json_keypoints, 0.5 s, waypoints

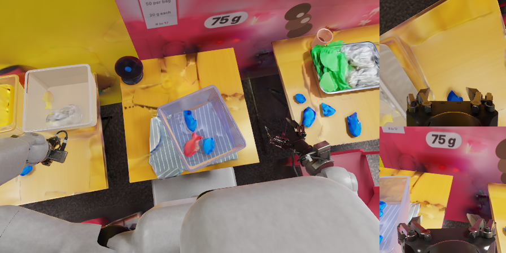R 295 -331 262, 78 19 -59, 25 -97 1, 88. L 340 578 118, 13 26 -96, -91 41 -1, 72. Camera 127 26 1129, 23 -3 -97, -15 -99 0
{"right": {"points": [200.6, -354.5, 332.5, 281.5, -279.1, 261.4, 307.9, -383.5, 262.3]}, "left": {"points": [324.7, 546.6, 232.7, 297.8, 596.2, 117.3, 381.9, 559.0, 118.3]}}

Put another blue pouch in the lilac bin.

{"right": {"points": [200.6, -354.5, 332.5, 281.5, -279.0, 261.4, 307.9, -383.5, 262.3]}, "left": {"points": [336.1, 646.5, 171.9, 320.5, 707.4, 59.7, 398.1, 656.9, 59.7]}}
